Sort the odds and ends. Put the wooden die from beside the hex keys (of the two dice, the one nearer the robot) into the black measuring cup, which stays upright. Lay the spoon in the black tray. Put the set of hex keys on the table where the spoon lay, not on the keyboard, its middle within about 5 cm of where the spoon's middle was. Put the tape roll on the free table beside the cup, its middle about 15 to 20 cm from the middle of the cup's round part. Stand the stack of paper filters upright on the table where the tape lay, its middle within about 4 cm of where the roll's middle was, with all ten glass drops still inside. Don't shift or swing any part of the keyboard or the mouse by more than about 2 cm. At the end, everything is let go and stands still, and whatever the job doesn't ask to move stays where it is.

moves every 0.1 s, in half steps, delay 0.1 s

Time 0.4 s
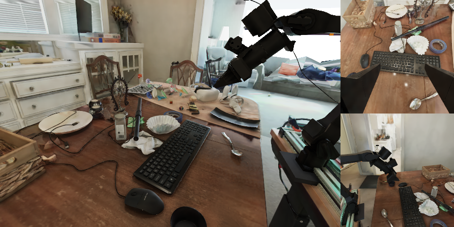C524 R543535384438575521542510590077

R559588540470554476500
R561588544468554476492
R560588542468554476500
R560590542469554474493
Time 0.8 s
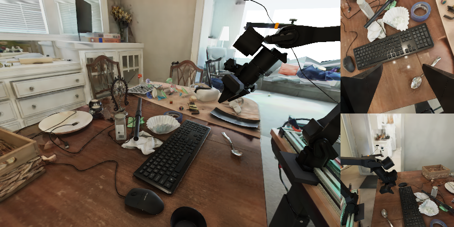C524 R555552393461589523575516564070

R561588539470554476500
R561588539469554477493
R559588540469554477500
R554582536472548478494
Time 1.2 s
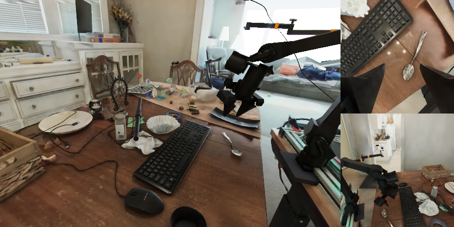C524 R568570400485598513595511528059

R550574534474544478500
R534552523481532486500
R524534515486522490500
R510514508495510496500
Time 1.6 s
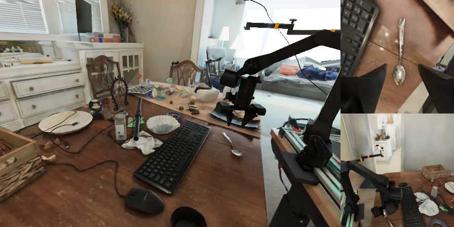C524 R576581405498600502600502503057

R502504503
hold
hold
hold
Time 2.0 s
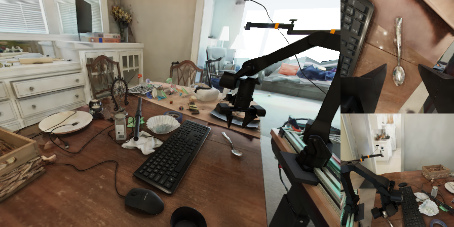C524 R576582405499600501600501502057

hold
R497524499500500500487
R496548500497498499487
R494576502497500499482
R494592502500498500491
R496578500500498500492
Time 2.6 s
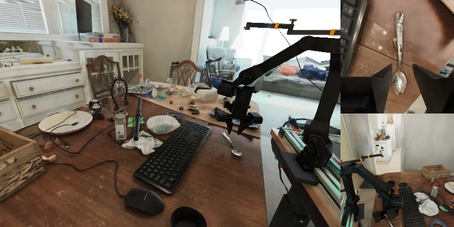C524 R575595406499600500600501503023

R498552501
R500524500500500500469
R500510500500500500473
R498500501500500500487
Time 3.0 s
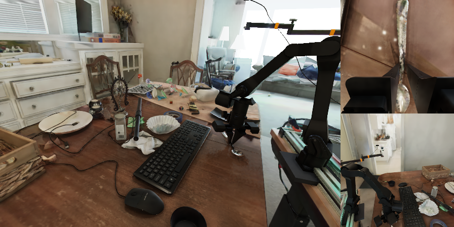C524 R575602405499600500600501503007

R500500500500500500493
R500500500500500500493
R500500500500500500493
R500478500
R500454500
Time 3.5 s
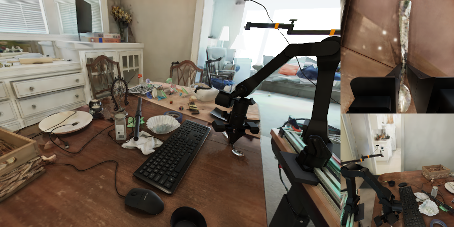C524 R575601406499600500600501503007

R505420516500494500493
R512400530502486499493
R529422574502466499493
R543454603502452499493
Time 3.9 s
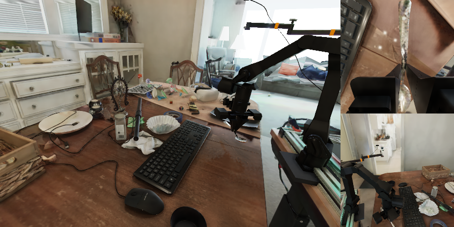C524 R577584412499600500599501513007

R548480623503444498493
R547490625502444496493
R548498626502444496493
R549496628502442496493
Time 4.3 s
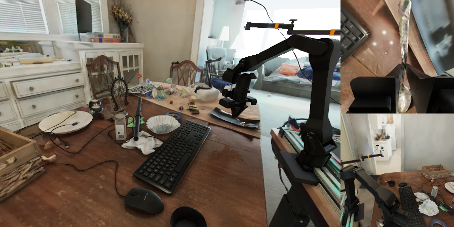C524 R586582438499600500586501550007

R548504623502444496493
R546510620501446497493
R530536576502466499493
R514558536500484500493
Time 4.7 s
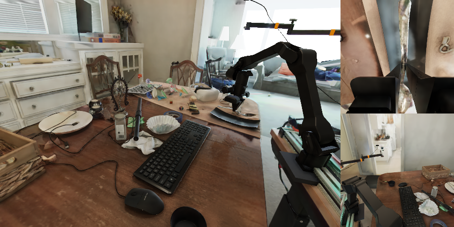C524 R595585460499600501564500577007

R500554512
R500538504
R500518500
R501506502
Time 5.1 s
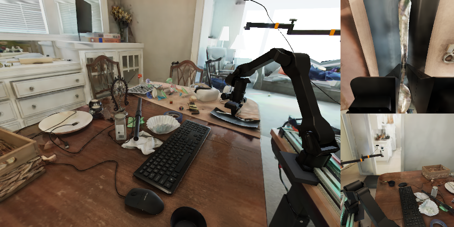C524 R595595460499600500562500578007

hold
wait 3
R500500500502500499523
R500502500500500500523
R500502500500500500520
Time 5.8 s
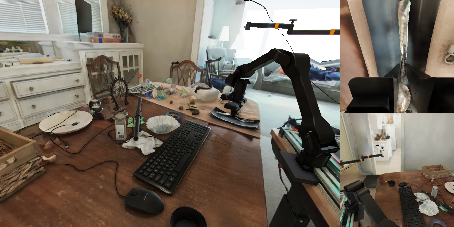C524 R595595461499600501563500578030

hold
hold
hold
hold
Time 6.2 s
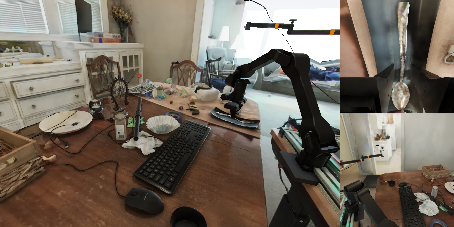C524 R595595460499600501563500578030

hold
R500480500
R500458500
R483432514509512503506
R462420527518522510506
R435438544530534517515
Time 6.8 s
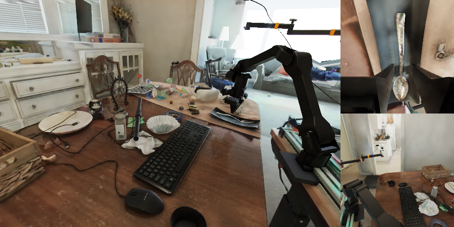C524 R592583463497600507568497573036

R424466551535542521511
R418486557536548522516
R421486558536548522508
R422488557537546521516
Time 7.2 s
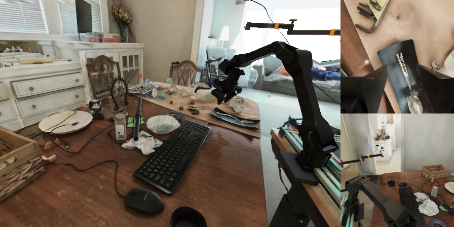C524 R576579474490594533588493547058

R420490556537546521509
R414492562536546522516
R409492565536546522508
R413500561527532516509
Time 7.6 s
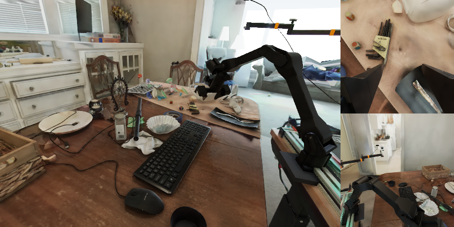C524 R559578487493581558599498516078

R420506556515520509500
R443506541507510503500
R463506528
R483504514
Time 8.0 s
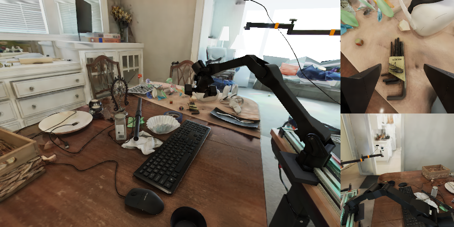C524 R546580495496576565600501506078

R496500505
hold
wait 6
R497518509501498502495
R496536519501498502495
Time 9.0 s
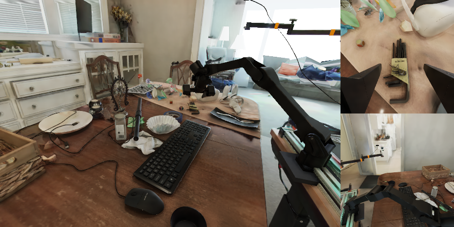C524 R545581496495576565600501506077

R496562524500500500489
R496574524
R495566515
R497552507
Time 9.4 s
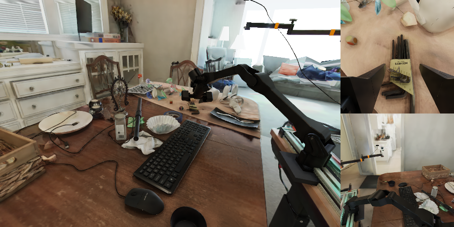C524 R544594500496576565600501506065

R499530503500498500491
R499520498499498498491
R500510500497500499460
R500506500498500501460
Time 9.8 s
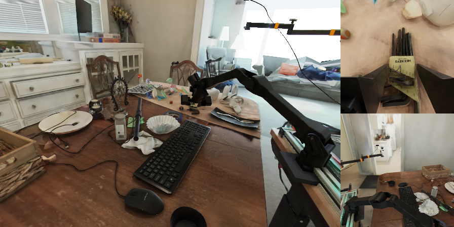C524 R544598500495576565600500507046

R500502500500500500460
R502504499500500500460
R502502499500500500460
R502504499500500500460
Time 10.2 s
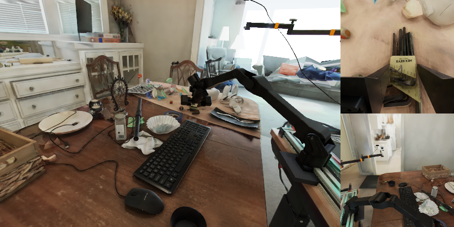C524 R544598500495576565600501507045

hold
hold
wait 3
R500478500
R500456500
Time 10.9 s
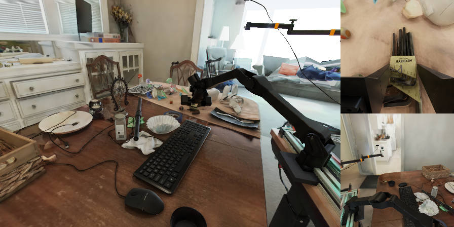C524 R544598500495576564600501507045

R501428494
R500404493
R511416455
R522442419
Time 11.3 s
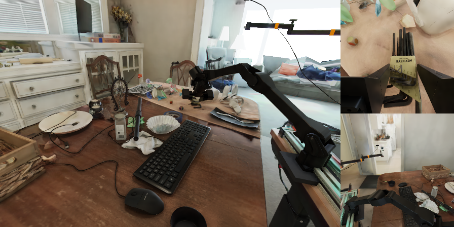C524 R546584497496577564600500507045

R530470398504494502490
R531484392504490502490
R533490389504488502490
R531496385501486502490
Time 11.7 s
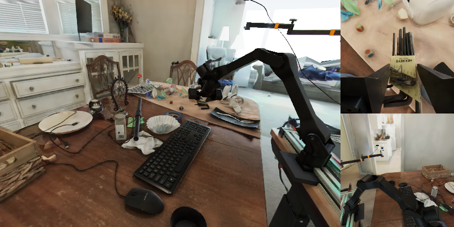C524 R554581475492576564599500511044

R533498384501484502490
R534498386501484502490
R532498387501484502490
R534500386501486502490
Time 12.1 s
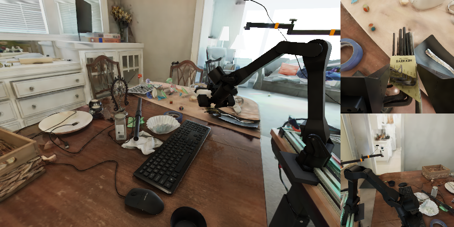C524 R561581451486577562598501522044

R533502384501486502490
R533500384503486501490
R534500386503484501490
R534502386501484502490
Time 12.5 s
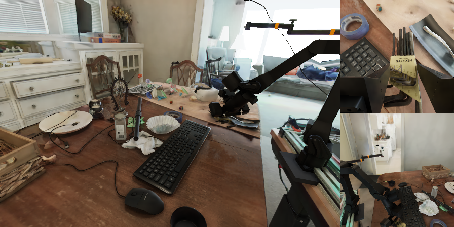C524 R569582427479576561595500532044

R533508389501486502490
R533516389501486502490
R522546424501490502490
R511574457
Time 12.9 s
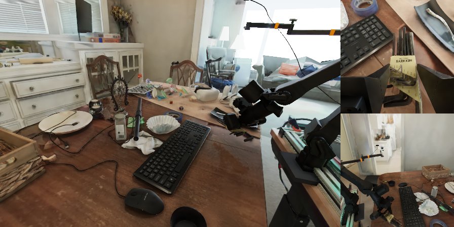C524 R576587406474577558591500541044

R503568486
R498552497
R497536502
R496526500
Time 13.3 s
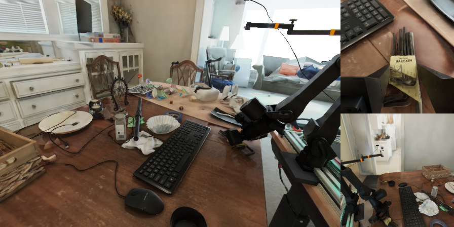C524 R577599405473576559591500541044

R497510502
hold
hold
hold
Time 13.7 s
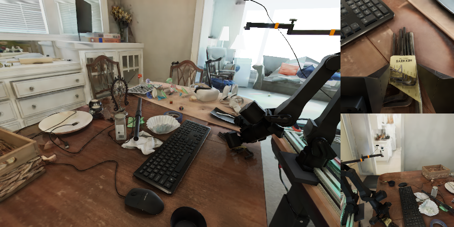C524 R577600405473576559591501541044

hold
R497500499500498500522
R497502499500498500522
R498500501500500500521
hold
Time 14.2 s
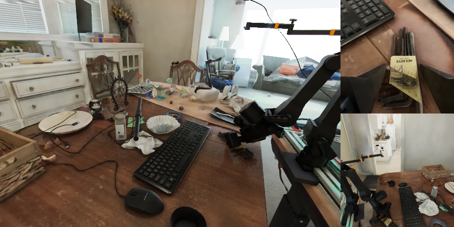C524 R576600405473576559591501541068

hold
hold
hold
R502478499
R500456500
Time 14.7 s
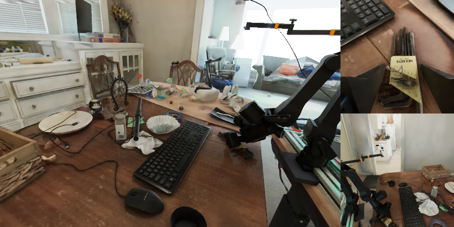C524 R576598405472575560591501541065

R495422508
R491398515501498502500
R470414553501494502500
R449444587501488502500
